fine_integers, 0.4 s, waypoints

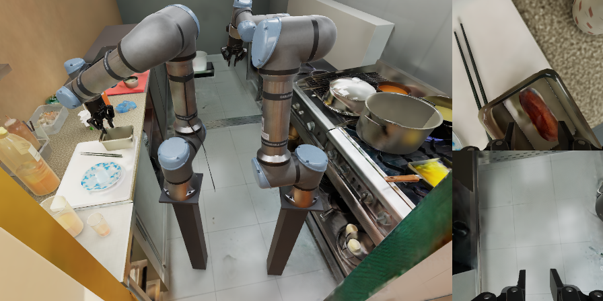R 602 67 306, 28 16 -95, 18 -98 -12, 28. L 222 636 142, 1 -4 -100, 96 -28 2, 47. Camera -593 0 800, 72 7 -69, 7 -100 -2
60163,6693,30580,-29576,-2386,-4418,2803,22204,63648,14165,24853,18662,-232,4670

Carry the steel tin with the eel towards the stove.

60157,6694,30572,-29585,-2398,-4405,2817,21393,66440,14050,28975,9658,-108,4713
